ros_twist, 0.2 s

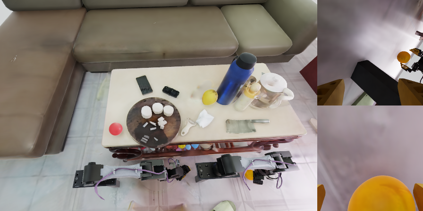R 9 -733 48, -3 -14 -99, -95 31 -1, 93. L 47 -217 71, 11 -79 -61, 43 -51 74, 55. Camera -107 -3 1290, 53 -3 -85, -6 -100 0

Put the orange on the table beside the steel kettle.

right_twist: {linear: {x: -0.002, y: 0.012, z: -0.009}, angular: {x: 0.02, y: 0.00, z: -0.01}}
right_gripper: {position: 0.093}
left_twist: {linear: {x: 0.000, y: 0.000, z: 0.000}, angular: {x: 0.00, y: 0.00, z: 0.00}}
left_gripper: {position: 0.055}
